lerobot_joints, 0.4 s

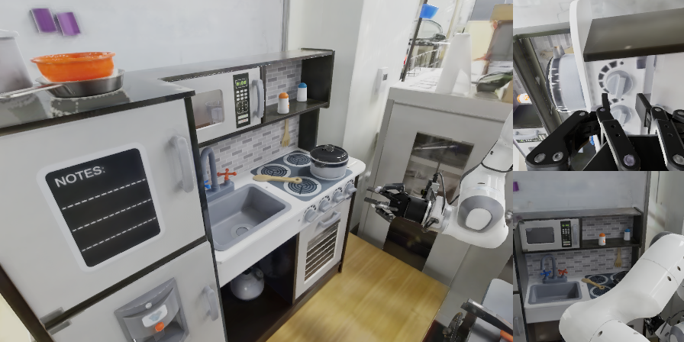R joints -58 58 5 -114 111 95 102, 542 -312 -56, 97 23 4, 2 12 -99, 37. Camera 238 455 458, 65 -58 -49, -68 -74 -3
{"j1.pos": -58.4, "j2.pos": 57.9, "j3.pos": 5.0, "j4.pos": -113.7, "j5.pos": 110.8, "j6.pos": 94.6, "j7.pos": 102.0, "grip.pos": 41}

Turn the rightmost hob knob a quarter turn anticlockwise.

{"j1.pos": -59.0, "j2.pos": 57.7, "j3.pos": 5.7, "j4.pos": -115.0, "j5.pos": 112.5, "j6.pos": 95.1, "j7.pos": 104.6, "grip.pos": 40}
